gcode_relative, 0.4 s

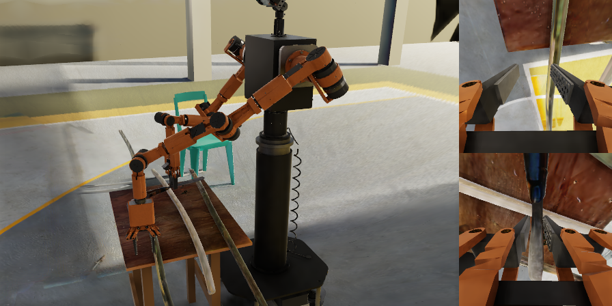R 388 -284 73, -1 1 -100, 35 -94 -1, 21. L 617 243 81, 0 1 -100, -100 9 0, 51. Base. Camera 773 1536 911, -33 -88 -34, -94 35 0

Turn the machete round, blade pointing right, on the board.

T1 G91 G1 X-14.3 Y-6.7 Z0.3 A0.2 B-0.1 C16.1 S0.0
T2 G91 G1 X0.0 Y0.0 Z0.0 A0.0 B0.0 C0.0 S52.8
